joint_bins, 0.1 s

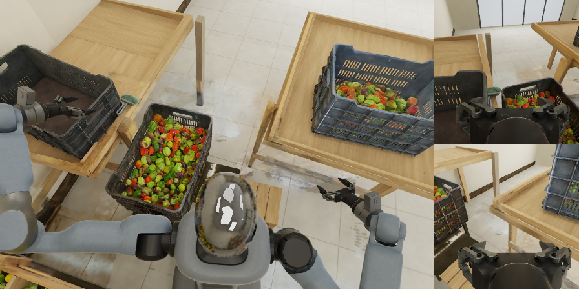R joints -127 51 108 123 50 -35 -50, 305 -445 1014, 75 31 -58, 38 -92 -1, 103. L joints 40 15 -21 -67 -65 32 69, 494 577 1211, 70 -41 -58, -50 -87 0, 103. Camera -115 17 1999, 50 2 -87, 6 -100 1

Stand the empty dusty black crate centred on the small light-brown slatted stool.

128 128 128 128 128 128 128 255 133 131 127 128 130 130 127 167
